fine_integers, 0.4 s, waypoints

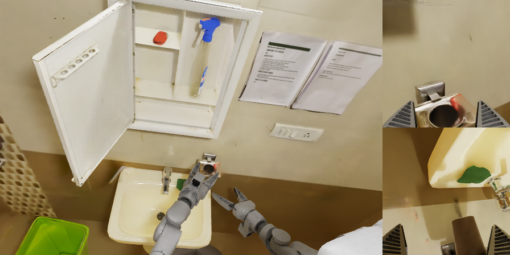R 449 -181 130, 90 17 -41, -9 97 22, 119. L 534 -103 225, 65 -70 -29, -73 -68 0, 85. Camera -5 332 1257, 58 -32 -75, -31 -94 16
44865,-18054,13015,534,20017,2791,11858,53411,-10300,22530,20183,-8811,14912,8462

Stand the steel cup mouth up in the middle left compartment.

49451,-14839,12963,-2565,19236,1775,11851,53407,-10311,22544,20203,-8801,14912,8593
